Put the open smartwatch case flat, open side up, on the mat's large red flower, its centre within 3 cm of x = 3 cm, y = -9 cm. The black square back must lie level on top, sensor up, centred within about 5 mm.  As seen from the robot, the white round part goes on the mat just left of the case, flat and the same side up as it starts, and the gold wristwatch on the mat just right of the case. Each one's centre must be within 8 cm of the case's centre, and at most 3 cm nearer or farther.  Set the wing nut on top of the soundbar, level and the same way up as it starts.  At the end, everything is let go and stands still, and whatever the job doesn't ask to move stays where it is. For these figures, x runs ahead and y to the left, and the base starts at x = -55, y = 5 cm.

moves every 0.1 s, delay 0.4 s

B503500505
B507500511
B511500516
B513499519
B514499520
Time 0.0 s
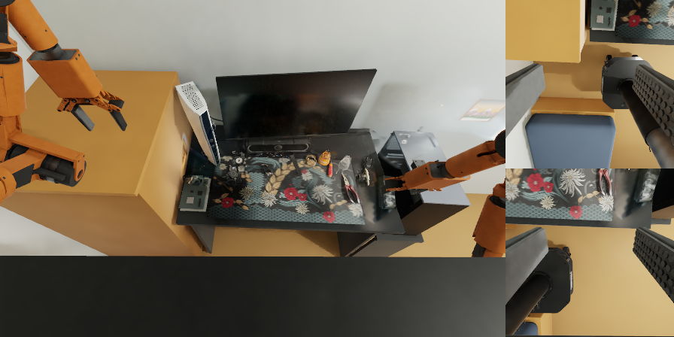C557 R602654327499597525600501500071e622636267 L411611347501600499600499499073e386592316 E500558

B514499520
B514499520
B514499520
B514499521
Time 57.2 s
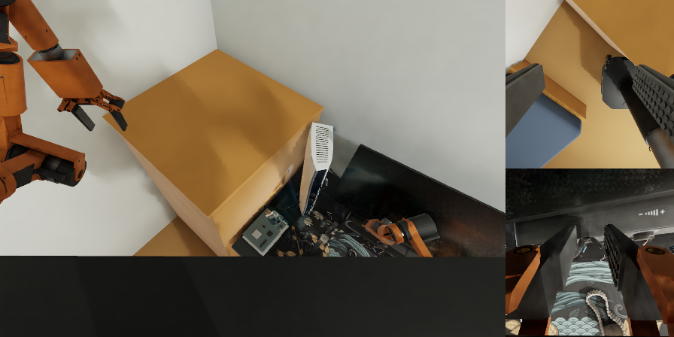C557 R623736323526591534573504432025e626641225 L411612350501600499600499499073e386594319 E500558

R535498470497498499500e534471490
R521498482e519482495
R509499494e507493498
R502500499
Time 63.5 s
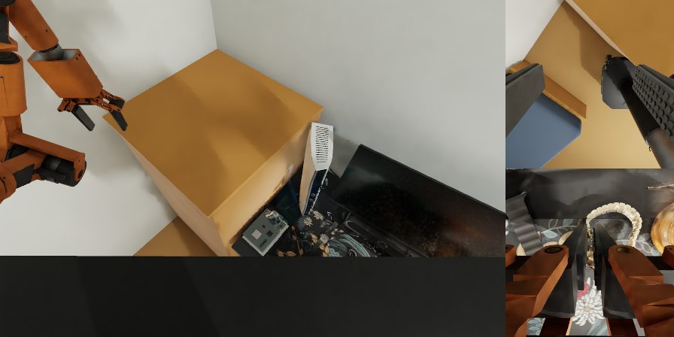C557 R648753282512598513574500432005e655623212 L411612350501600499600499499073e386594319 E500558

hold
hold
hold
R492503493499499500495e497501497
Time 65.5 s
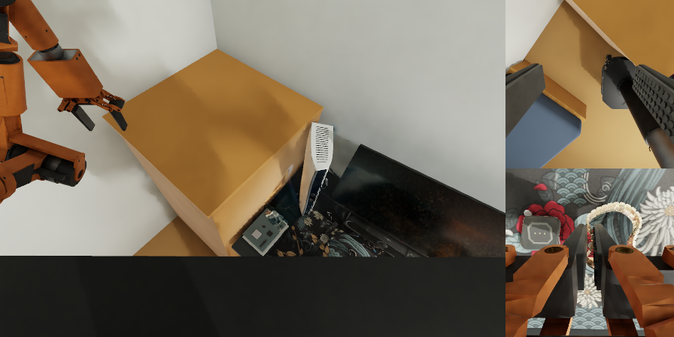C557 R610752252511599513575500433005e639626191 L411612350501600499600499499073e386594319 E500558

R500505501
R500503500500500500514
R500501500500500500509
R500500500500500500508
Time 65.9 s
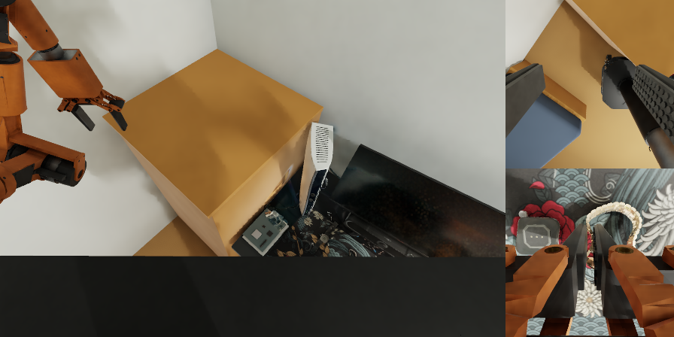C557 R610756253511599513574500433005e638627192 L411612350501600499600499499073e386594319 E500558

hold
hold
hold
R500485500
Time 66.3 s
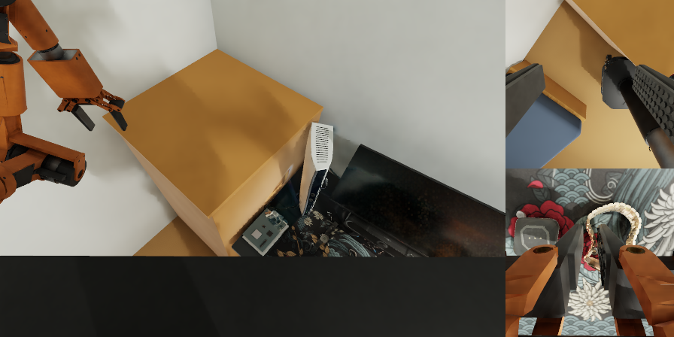C557 R609756253511599513574500433013e638627193 L411612350501600499600499499073e386594319 E500558

R500470500
R498458497500500500540
R496451493500500500540
R492450488500500500530
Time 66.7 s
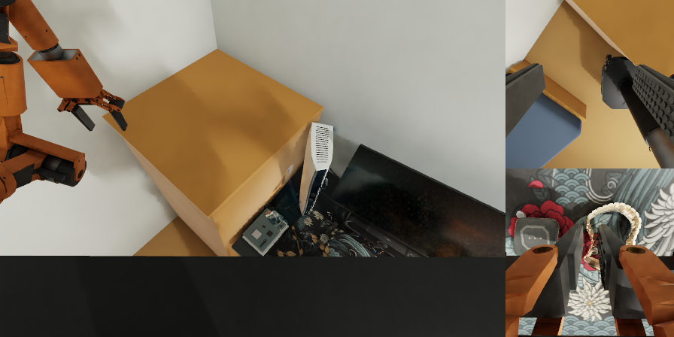C557 R609754254511598513575501433013e639626192 L411612350501600499600499499073e386594319 E500558

R489452485500500499511
R493474490
R499494497
hold
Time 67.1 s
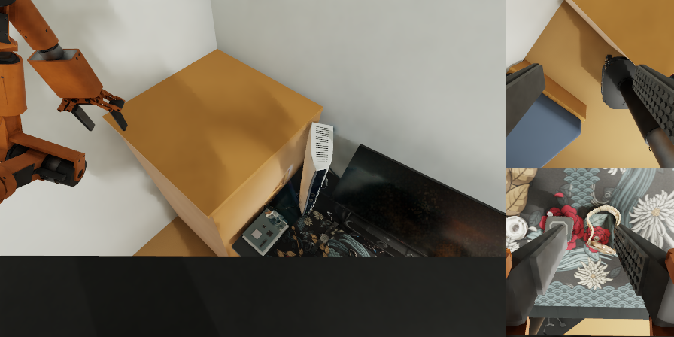C557 R606732250511598514574501433051e643620187 L411612350501600499600499499073e386594319 E500558

hold
hold
hold
hold
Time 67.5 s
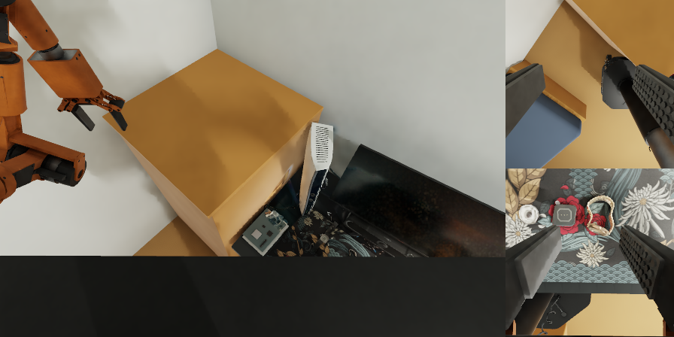C557 R604727248511598514575501434051e644617184 L411612350501600499600499499073e386594319 E500558

hold
hold
hold
hold
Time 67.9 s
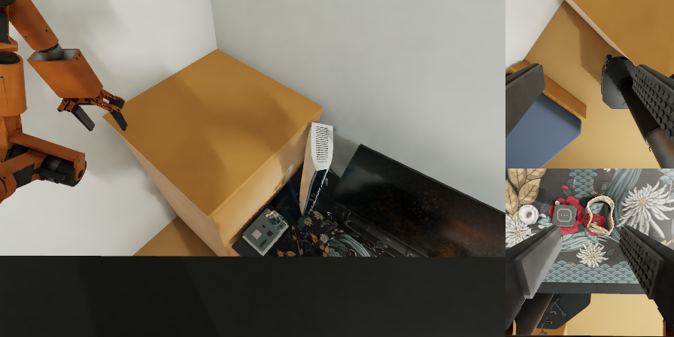C557 R604727248511598514575501434051e644617184 L411612350501600499600499499073e386594319 E500558

hold
hold
hold
hold
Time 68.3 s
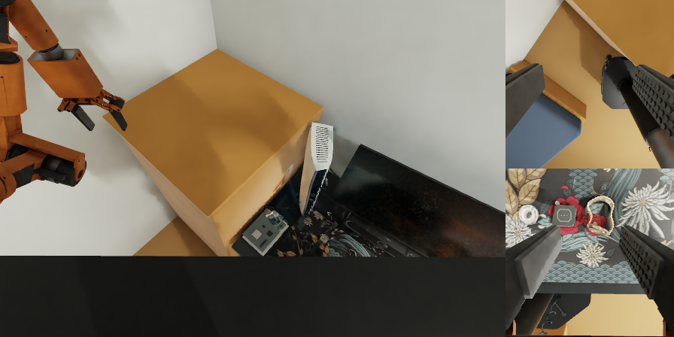C557 R605727248511598514575501433051e644617184 L411612350501600499600499499073e386594319 E500558

done
